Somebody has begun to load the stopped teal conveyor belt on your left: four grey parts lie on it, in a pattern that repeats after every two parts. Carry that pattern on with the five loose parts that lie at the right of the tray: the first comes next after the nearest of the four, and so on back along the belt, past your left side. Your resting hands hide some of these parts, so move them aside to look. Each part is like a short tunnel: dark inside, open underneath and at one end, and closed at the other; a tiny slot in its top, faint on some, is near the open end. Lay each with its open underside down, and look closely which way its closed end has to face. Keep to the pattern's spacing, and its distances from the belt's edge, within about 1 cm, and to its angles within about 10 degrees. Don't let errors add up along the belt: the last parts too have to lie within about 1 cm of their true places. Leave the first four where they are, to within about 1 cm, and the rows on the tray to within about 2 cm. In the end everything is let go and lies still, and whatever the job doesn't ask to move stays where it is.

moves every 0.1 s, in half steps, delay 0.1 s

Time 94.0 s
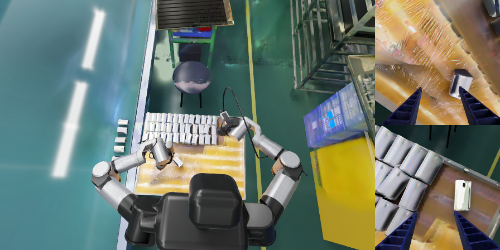C570 R560811363483591537591500542062e609726291 L473811308500600500562500579062e412736281

R521504516500504500500 L523504506500506500500e518494524
R520504514 L521502506e516490523
R514502511 L517502505500504502500
R514502511500502500500 L520502504
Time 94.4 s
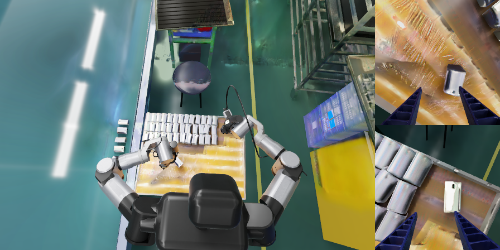C570 R564811366484591537592499540062e609726291 L477811309500600500564500577062e416736285

R513502508 L516502503500504500500
R509504508500502502500 L511502504
R507504507 L511504504500504500500
R509506508500502500500 L511504504500506500500e510490514
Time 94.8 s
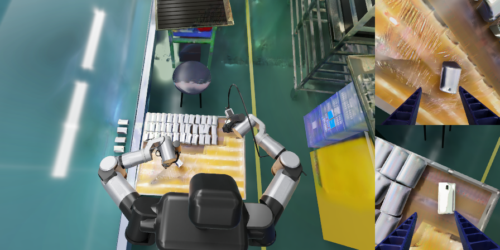C570 R567812368485592537592500539062e609726291 L480811310500600500566500575062e418737287

R507506507 L510504502e508488514
R505504505500502500500 L508504503502504502500
R505504505 L508504501
R505504505 L510504502500504500500
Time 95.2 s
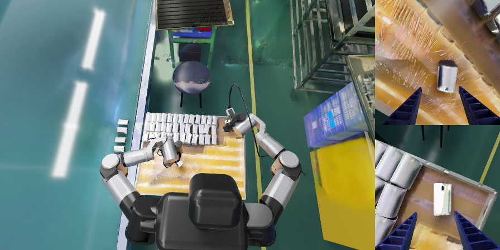C570 R569813369485592537593499538062e608726291 L482812311500600500568500573062e420736289

R505504505502502502500 L508504503
R505504505 L510504502
R509504506 L510504502500504500500
R509504506500502500500 L510504502
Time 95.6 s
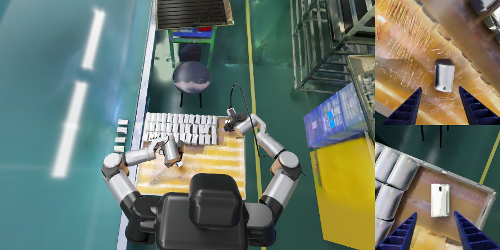C570 R570814370485591538593500537062e608727291 L484813311500600500569500572062e422737290

R505504505 L508502503500504500500e506492509
R505504505 L508502501e506490511
R505504505500502500500 L508502503500504500500
R503502505 L504502501
